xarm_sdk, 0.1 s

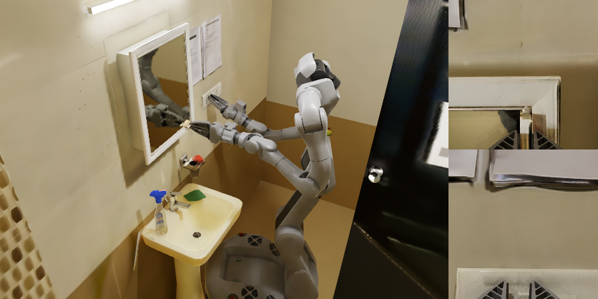R 491 -432 450, 85 -33 40, -36 -93 0, 17. L 522 -55 486, 94 -35 0, 0 1 -100, 10. Camera 142 1563 1474, 11 -82 -56, -99 -14 0
right.set_servo_cartesian([490.8, -432.0, 450.3, -0.1, -66.3, 158.7])
right.set_gripper_position(122)
left.set_servo_cartesian([521.9, -54.6, 485.9, -89.9, 0.4, -110.3])
left.set_gripper_position(70)

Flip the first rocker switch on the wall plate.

right.set_gripper_position(129)
left.set_gripper_position(18)
